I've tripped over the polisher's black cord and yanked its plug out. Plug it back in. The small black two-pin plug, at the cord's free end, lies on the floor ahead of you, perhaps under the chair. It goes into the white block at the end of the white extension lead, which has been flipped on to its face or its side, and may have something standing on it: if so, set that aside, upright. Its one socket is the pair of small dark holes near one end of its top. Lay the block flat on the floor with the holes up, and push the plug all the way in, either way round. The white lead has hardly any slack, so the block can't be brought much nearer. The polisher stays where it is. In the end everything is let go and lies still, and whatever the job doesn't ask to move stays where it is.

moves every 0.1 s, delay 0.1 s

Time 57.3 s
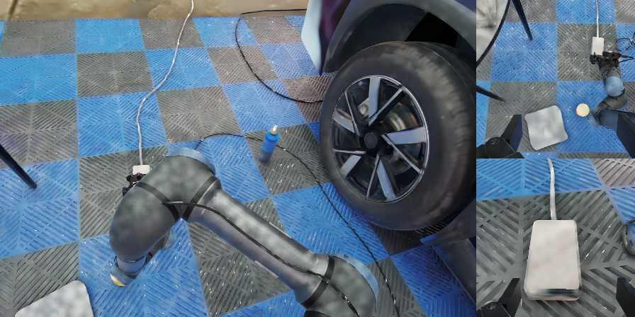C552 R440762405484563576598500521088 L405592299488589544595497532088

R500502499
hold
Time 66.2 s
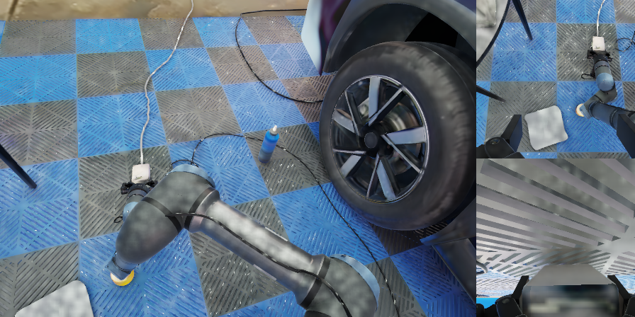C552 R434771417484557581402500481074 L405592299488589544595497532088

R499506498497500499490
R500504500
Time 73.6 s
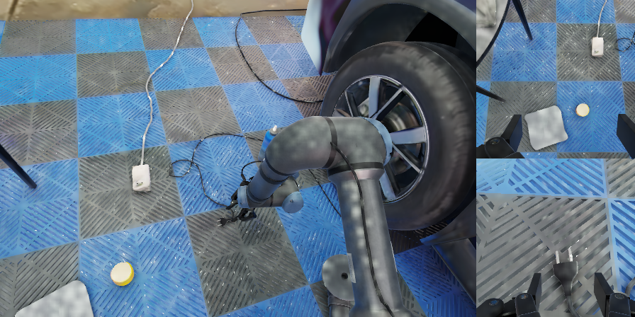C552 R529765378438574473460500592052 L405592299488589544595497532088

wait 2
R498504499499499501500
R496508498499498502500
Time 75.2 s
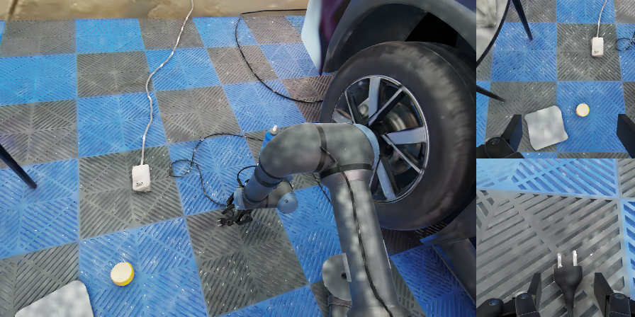C552 R526773377436569466454501589052 L405592299488589544595497532088

R498503499
R498503499500499501500
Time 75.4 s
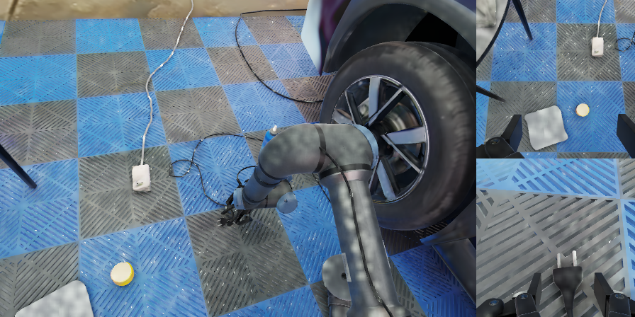C552 R525773377436569466454500589052 L405592299488589544595497532088

R498503499
R497502499
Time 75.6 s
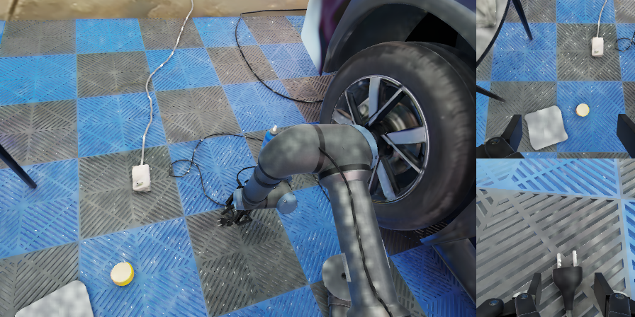C552 R525774376436569466453500588052 L405592299488589544595497532088

R498502499499499501500
R498502500
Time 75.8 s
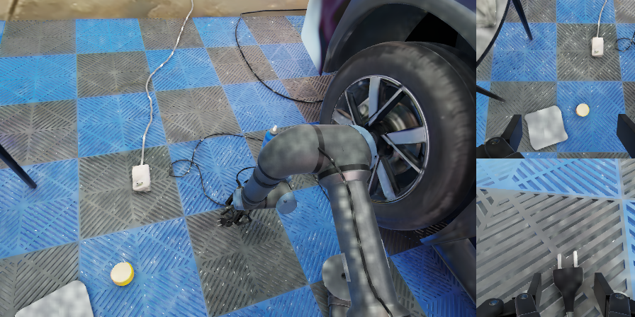C552 R525774376436568466453500588052 L405592299488589544595497532088

R498503500
R499503499
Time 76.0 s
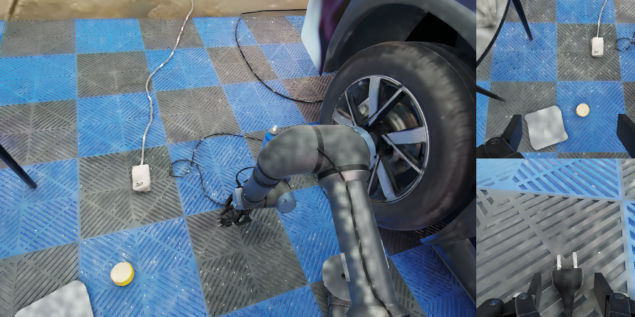C552 R524775376436568465452501588052 L405592299488589544595497532088

R498503499500499501500
R498502499
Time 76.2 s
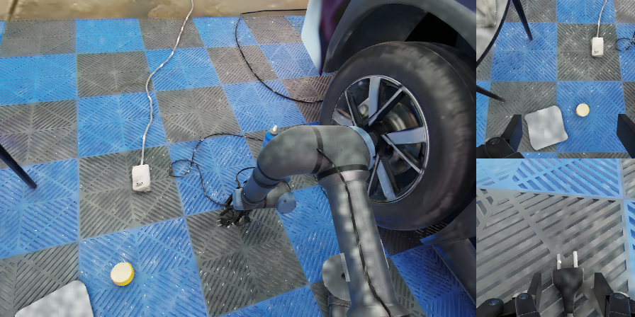C552 R524775376435568465452500588052 L405592299488589544595497532088

R498502500
R498502500
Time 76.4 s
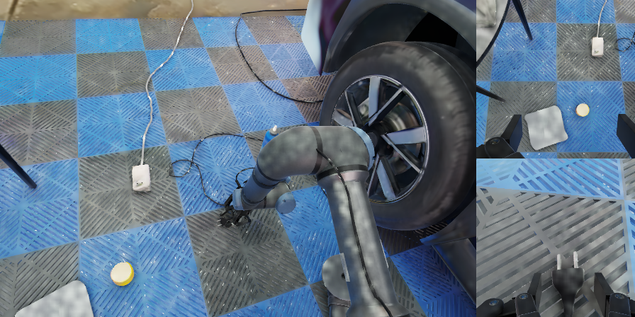C552 R524775376435567464452500588052 L405592299488589544595497532088

R499501500
hold
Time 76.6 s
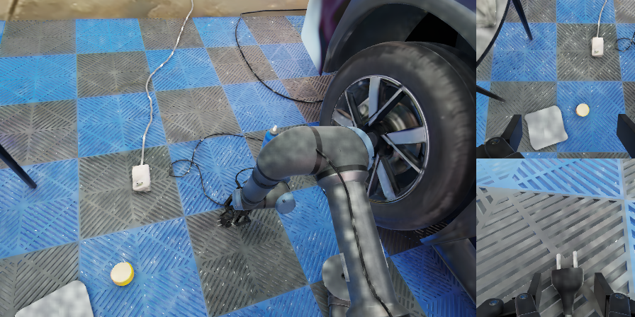C552 R524776376435567464452500588052 L405592299488589544595497532088

hold
hold
R499500500500500500460
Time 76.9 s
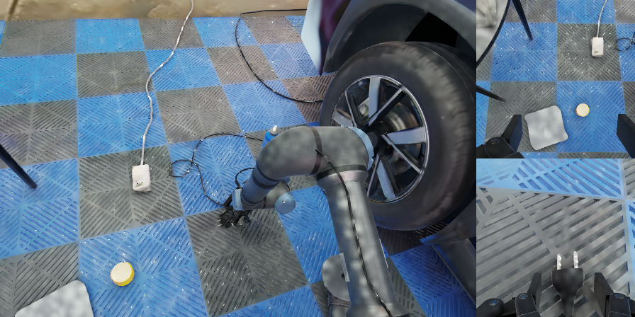C552 R524776376435567464452500588052 L405592299488589544595497532088

R499500500500500500460
R499500500500500500460
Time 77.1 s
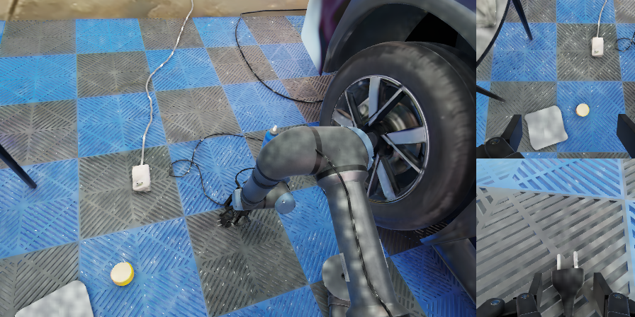C552 R524776376435567464452500588035 L405592299488589544595497532088

R500500500500500500466
R500500500500500500470
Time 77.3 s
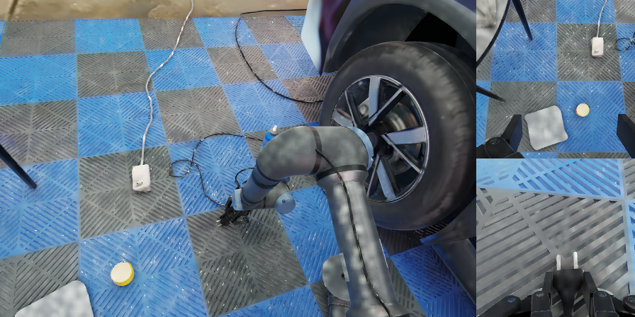C552 R524776376435567464452500588031 L405592299488589544595497532088

R500500500500500500470
R500500500500500500470
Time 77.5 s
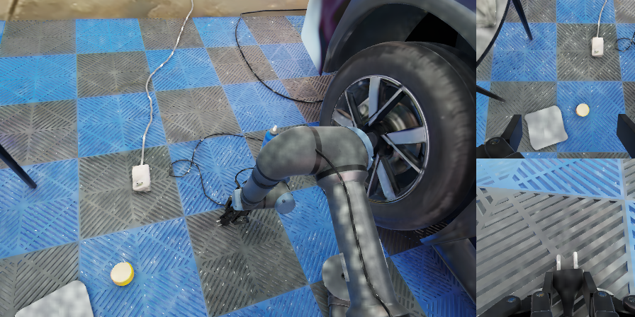C552 R524776376435567464452500588031 L405592299488589544595497532088

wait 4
R500490500
R500480500
R492472503502497498490
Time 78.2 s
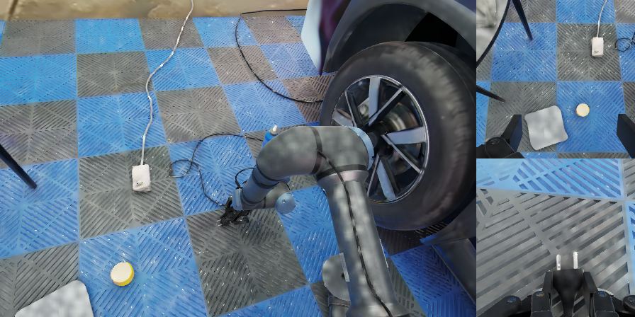C552 R524773376435567464452500588031 L405592299488589544595497532088

R484472506505494496490
R472465510509490492490
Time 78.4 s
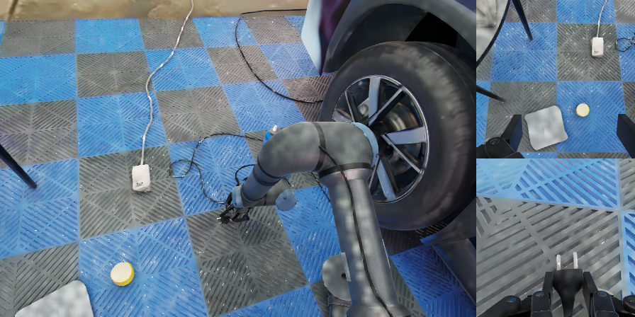C552 R521768377438569463449499586031 L405592299488589544595497532088

R467457513511489490490
R462451515513487488490
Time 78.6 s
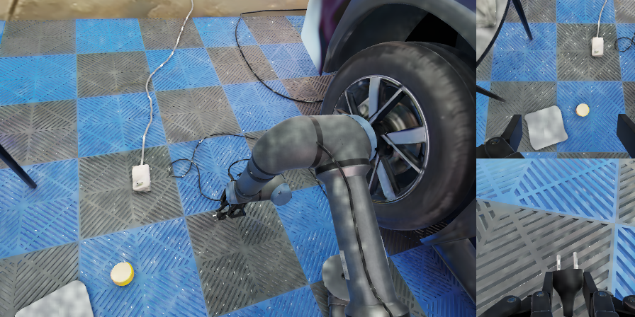C552 R515761379445575464443497582031 L405592299488589544595497532088

R462451515513487489490
R461452515513487489490
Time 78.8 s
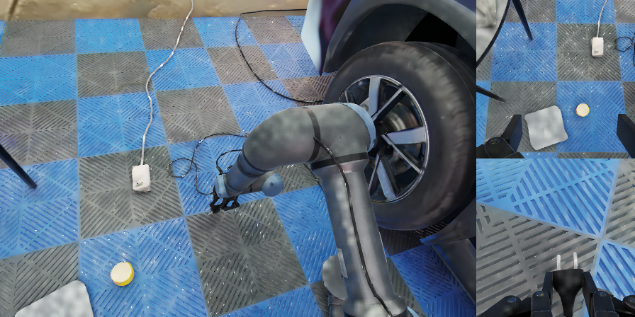C552 R508752381454582467436495576031 L405592299488589544595497532088

R461452515512487489490
R461452515512487488490
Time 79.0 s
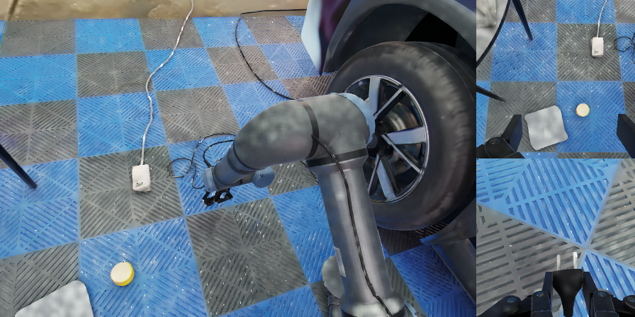C552 R501744384462588470429494570031 L405592299488589544595497532088

R462451515512487488490
R468458513511489491490
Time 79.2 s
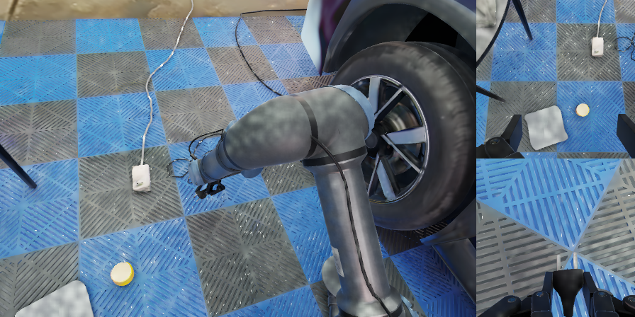C552 R494735387472592474423495564031 L405592299488589544595497532088

R474466510509491493490
R486482505505496496490
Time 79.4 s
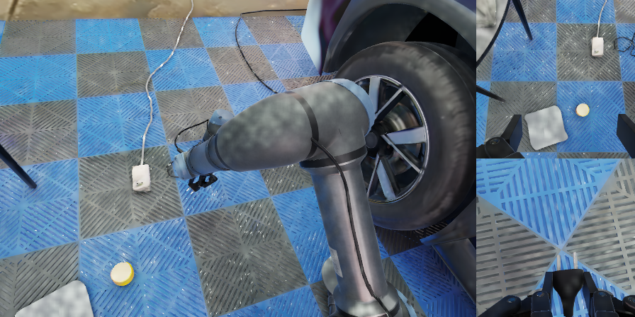C552 R489729388478595478419495559031 L405592299488589544595497532088

R494492503502498498490
hold
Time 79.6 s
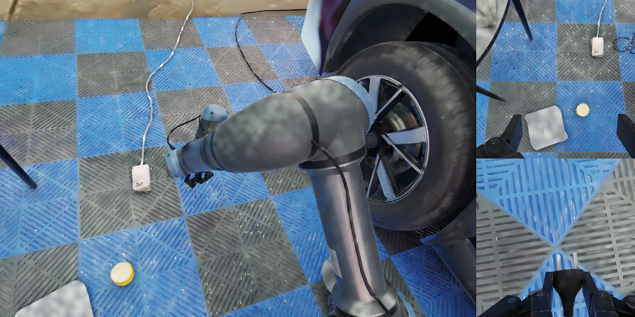C552 R488727389480596479418495558031 L405592299488589544595497532088

hold
hold
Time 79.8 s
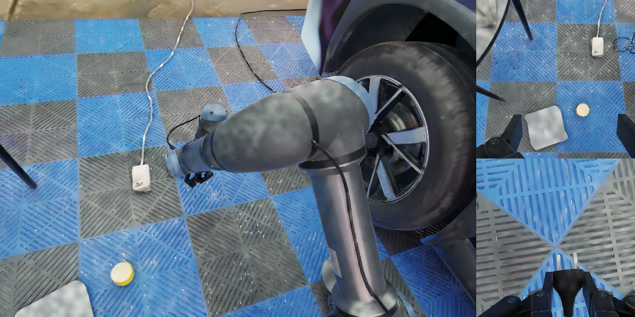C552 R488727389480596479418495557031 L405592299488589544595497532088

hold
R499502502501500499490
R495510508504498497490
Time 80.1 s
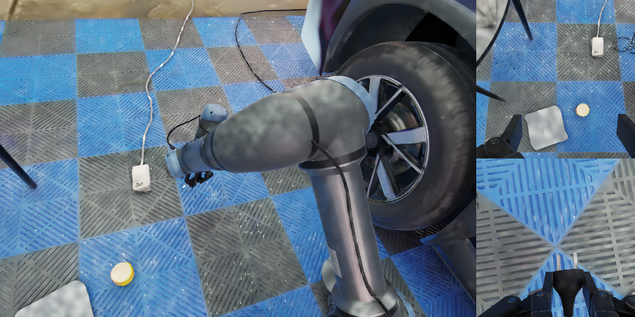C552 R488727389480596479418495557031 L405592299488589544595497532088

R488521516509494494490
R479531523513491492490
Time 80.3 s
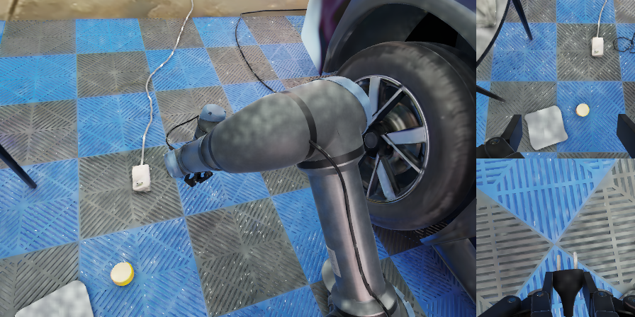C552 R486730392483597483417495555031 L405592299488589544595497532088

R472538529518489489490
R465542533521488488490
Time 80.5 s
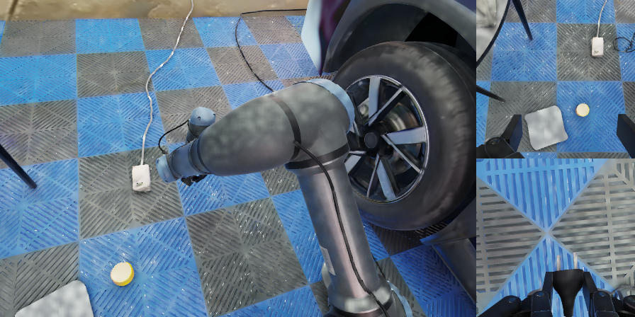C552 R482736397490599492413495549031 L405592299488589544595497532088

R459543536525486486490
R453540536527486486490
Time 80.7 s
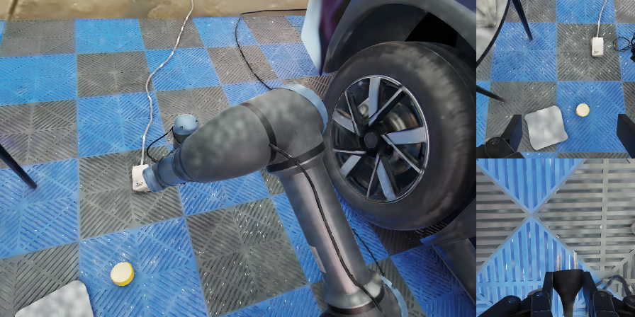C552 R475744404499600507409496540031 L405592299488589544595497532088

R448536532529487486490
R445530527530488488490
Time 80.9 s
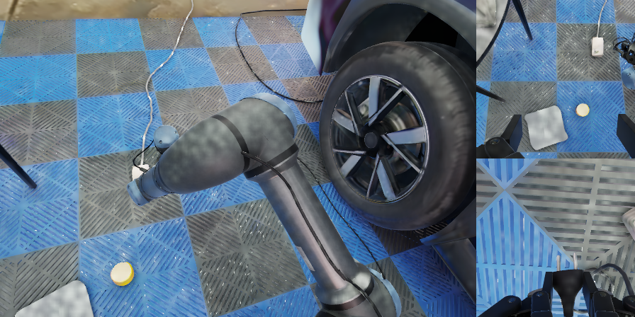C552 R466751410506596526405498532030 L405592299488589544595497532088

R445524519530489489490
R447518511530491491490
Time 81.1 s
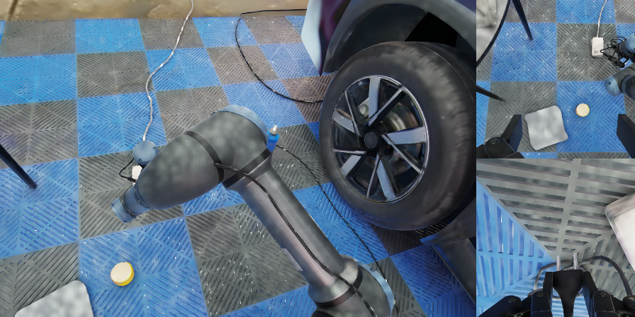C552 R455756414510589544403499524030 L405592299488589544595497532088

R450512503528493492490
R456507496526494494490
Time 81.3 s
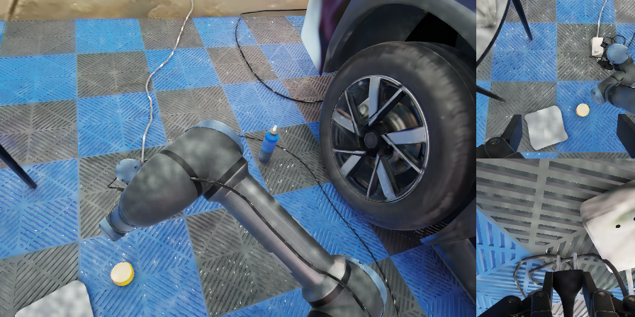C552 R446758416512579561402500520030 L405592299488589544595497532088

R462503491522495495490
R471502488518497497490
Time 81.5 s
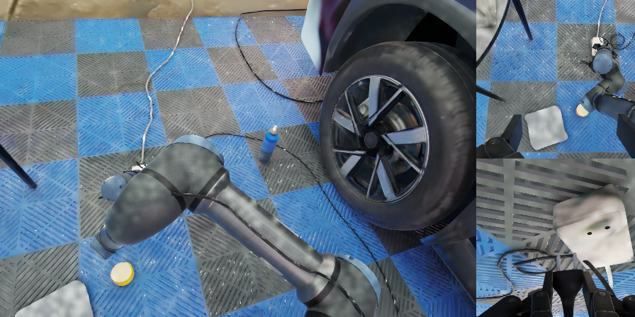C552 R439759414512568572401501516030 L405592299488589544595497532088

R479501489514498498490
R488501492509499499490
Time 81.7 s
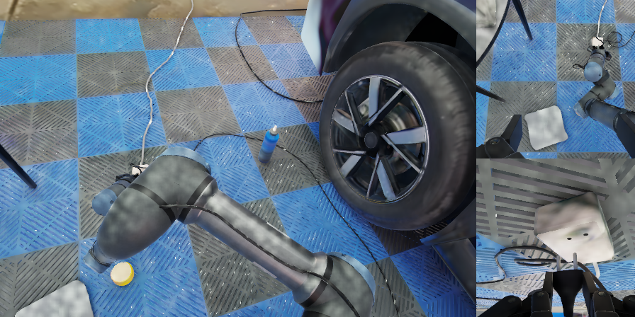C552 R435759412512561578401500515030 L405592299488589544595497532088

R495500496504499499490
R498500499
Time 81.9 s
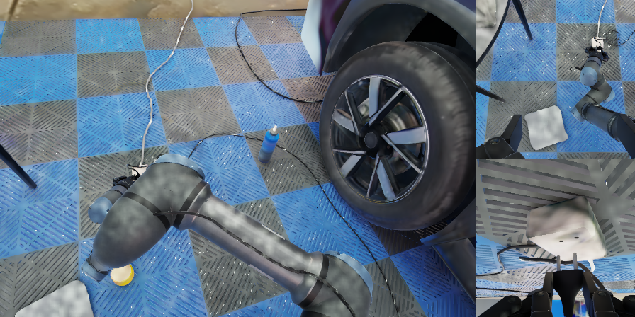C552 R433759412512558581401500515030 L405592299488589544595497532088

hold
hold
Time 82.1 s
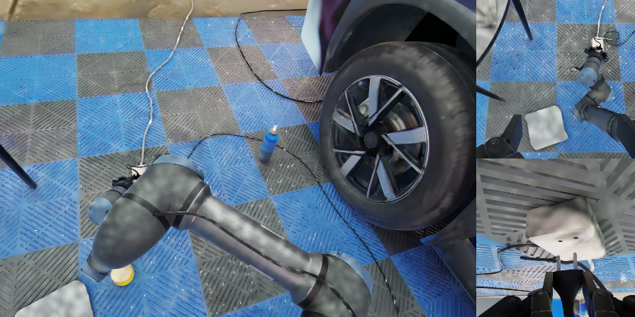C552 R433759412512558581401501515030 L405592299488589544595497532088

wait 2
R499505500499498501490
R499509500499497501490
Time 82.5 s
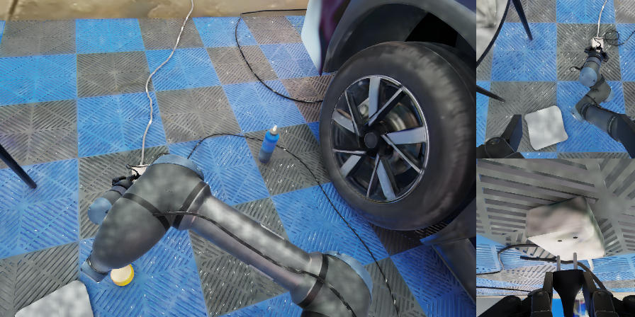C552 R433759411511558580401500513030 L405592299488589544595497532088

R499511501499496502490
R501507501
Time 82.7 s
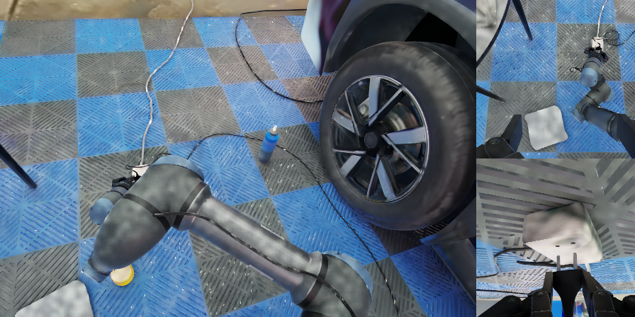C552 R433761411509559580401500512030 L405592299488589544595497532088

R501507501
R501508501
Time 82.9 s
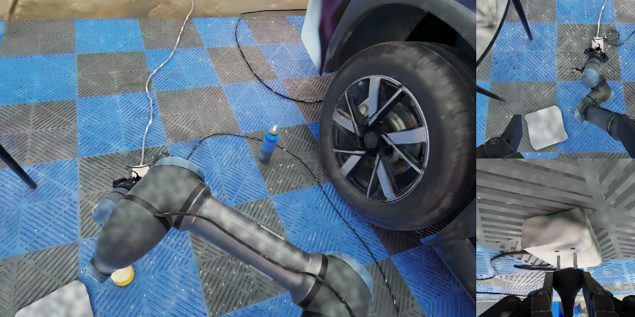C552 R433762412508559580401499511030 L405592299488589544595497532088

R501508501
R501507501
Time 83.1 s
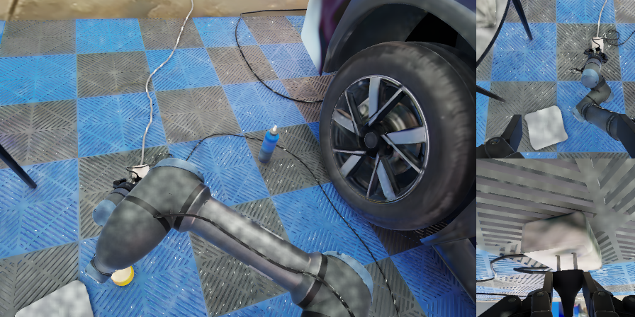C552 R433764412508559580401499511030 L405592299488589544595497532088

R501506500
R501507500
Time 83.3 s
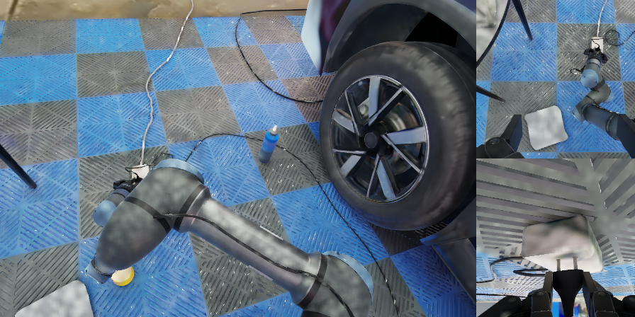C552 R433765412508559580401499511030 L405592299488589544595497532088

R501506500
R501506500
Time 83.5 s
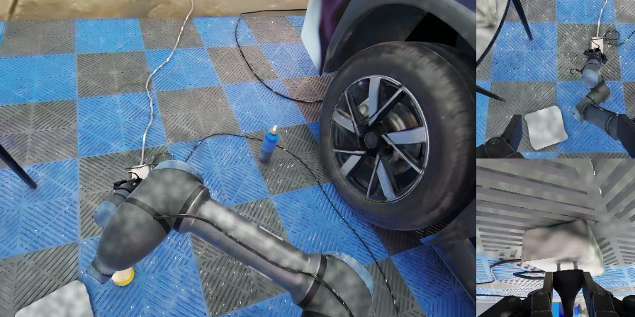C552 R433766412508559580401499511030 L405592299488589544595497532088

R501505500
R501505500
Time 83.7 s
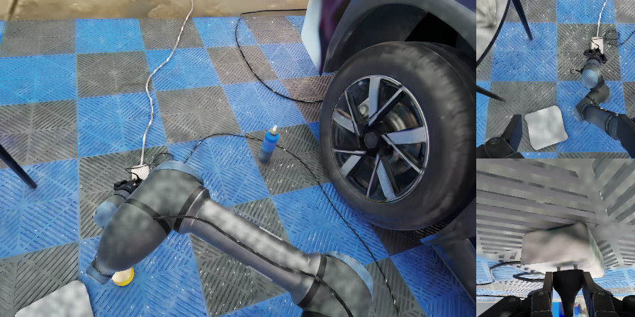C552 R433766412508559581401499511030 L405592299488589544595497532088

R501506500
R501506500
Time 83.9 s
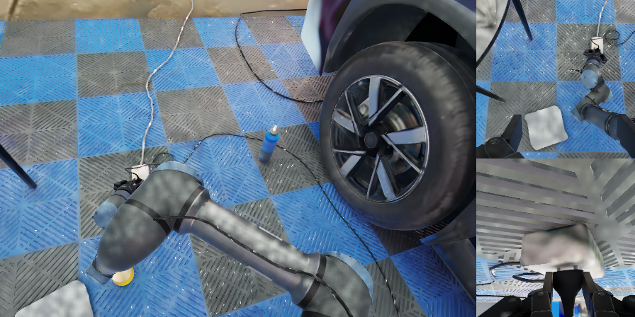C552 R432766412508559581401498511030 L405592299488589544595497532088

R502506499
R502503500
